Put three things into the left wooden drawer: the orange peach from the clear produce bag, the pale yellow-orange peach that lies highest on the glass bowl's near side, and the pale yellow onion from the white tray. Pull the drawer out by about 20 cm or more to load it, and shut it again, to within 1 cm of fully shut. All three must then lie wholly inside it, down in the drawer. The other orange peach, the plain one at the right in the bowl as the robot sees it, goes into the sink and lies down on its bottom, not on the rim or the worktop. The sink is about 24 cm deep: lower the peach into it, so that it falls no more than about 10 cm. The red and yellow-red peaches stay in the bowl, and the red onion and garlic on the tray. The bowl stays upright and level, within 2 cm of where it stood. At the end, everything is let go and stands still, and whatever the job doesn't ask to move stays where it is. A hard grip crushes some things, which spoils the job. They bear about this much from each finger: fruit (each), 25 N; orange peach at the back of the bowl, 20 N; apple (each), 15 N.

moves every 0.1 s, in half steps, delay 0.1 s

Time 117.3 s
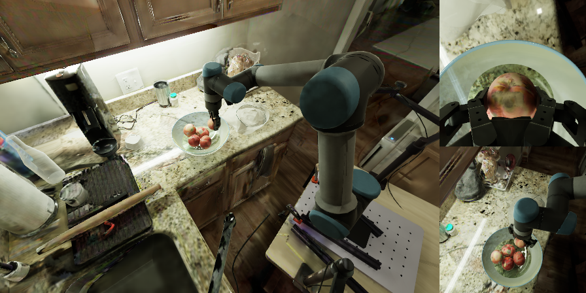C551 R492682435501600499530498404057

R498488502
R498488502
R498488502
R498488502
R500492502
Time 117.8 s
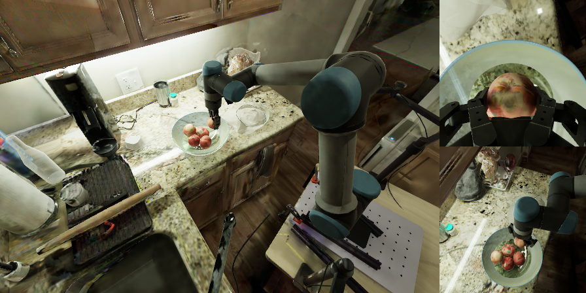C551 R492680436501600499530499404057

R500496500
hold
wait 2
R494494489
R487490478
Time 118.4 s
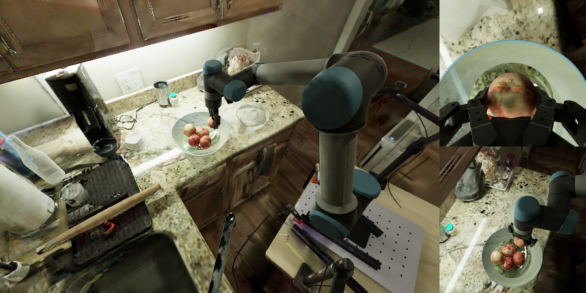C551 R492679436501600499529499404057

R469482442
R456476417
R440472387
R434476378
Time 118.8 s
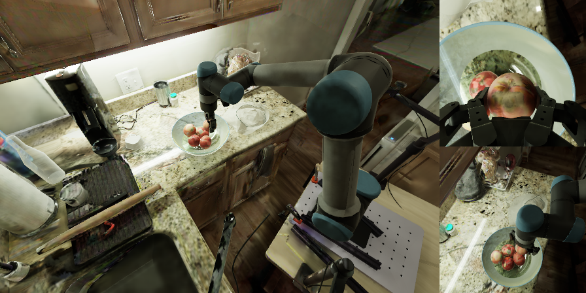C551 R486676425501600500529499404057

R429484369
R429490369
R428500367
R428508367
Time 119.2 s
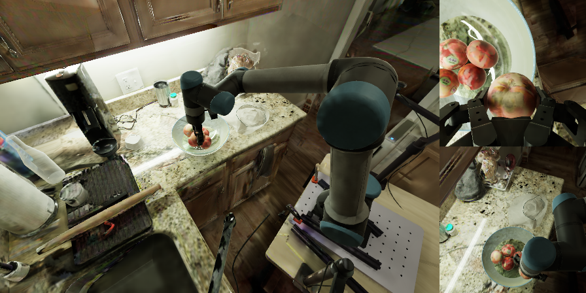C551 R473673401500600500529500404057

R430518366
R431522368
R435526368
R434526366498498498500
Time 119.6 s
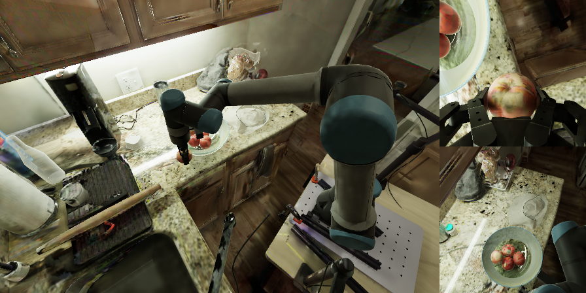C551 R461675377500600500529500404057

R438526363498496498500
R440526363498494498500
R446526362498492498500
R448526362495492497500
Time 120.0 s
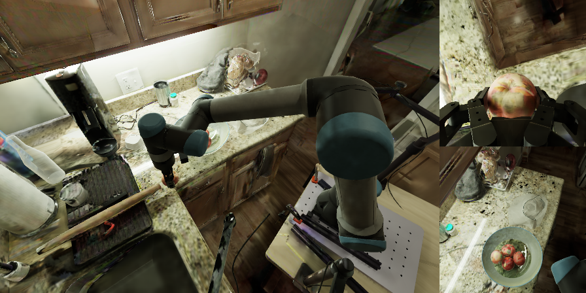C551 R449678352500600499532499405057

R454526359495490497500
R455526357495488497500
R461526356493486495500
R465524355493486495500
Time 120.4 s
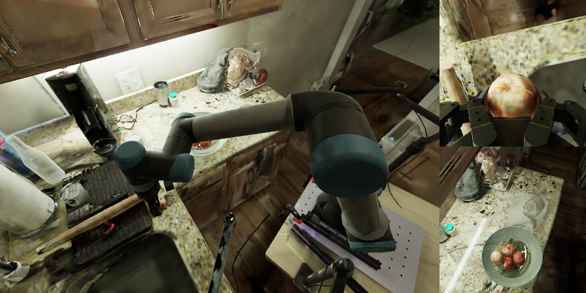C551 R441680327501600496538496408057

R473526354491484493500
R477526354491480495500
R481542367491480495500
R485558379493482495500
